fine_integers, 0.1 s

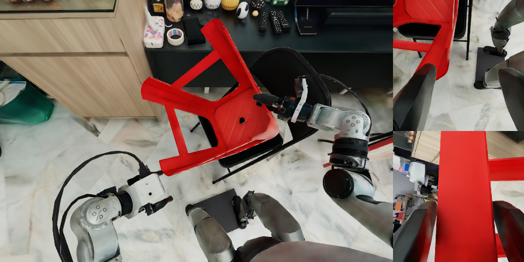R 399 -130 432, 72 61 -31, 2 -47 -88, 47. L 268 205 406, 12 -66 -74, -99 -10 -7, 59. Camera 210 140 888, 34 -13 -93, -34 -94 1
39908,-13037,43192,-19218,4790,-8346,4746,26753,20505,40618,18997,-17599,7969,5858

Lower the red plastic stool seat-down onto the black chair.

39997,-13198,43059,-19118,4809,-8134,161,26906,20513,40275,19011,-17580,7967,5804
